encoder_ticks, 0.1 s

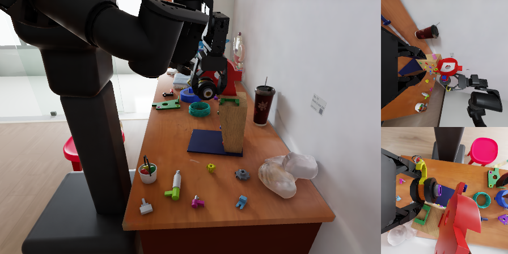R joints 111 -151 -99 -115 20 74 95, 391 -48 249, -9 10 -99, 99 15 -7, 70. L joints 38 54 7 -117 38 -10 -34, 353 208 251, 57 -80 -21, -81 -58 1, 35. Camera 307 -780 552, 3 86 -51, 100 -4 -1
3314,332,918,734,2272,2895,3126,70,2482,2660,2128,719,2475,1939,1667,35

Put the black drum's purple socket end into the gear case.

3198,244,976,885,2161,3000,3159,29,2482,2660,2128,719,2475,1939,1666,36
